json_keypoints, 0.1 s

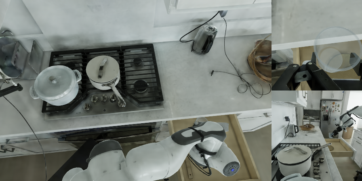R 635 -242 88, 55 43 -72, 60 -80 -2, 62. Camera 195 -135 1050, 35 29 -89, 64 -77 0
{"arm": {"points": [569.8, -294.1, 174.4, 610.6, -209.6, 89.3, 660.0, -274.6, 87.5]}}

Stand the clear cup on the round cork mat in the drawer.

{"arm": {"points": [564.9, -328.1, 154.5, 607.9, -244.6, 69.5, 656.8, -309.9, 69.2]}}
